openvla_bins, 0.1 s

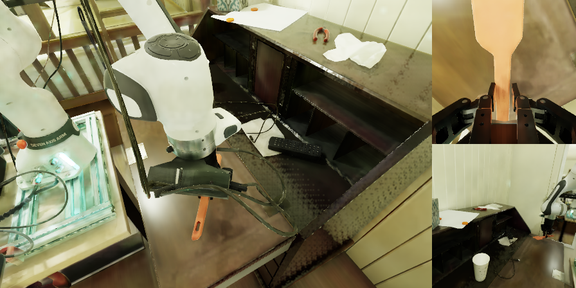R -25 117 507, 9 70 70, 98 5 -17, 25. Camera 534, -7 -69 -72

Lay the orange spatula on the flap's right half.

128 132 132 128 128 128 0
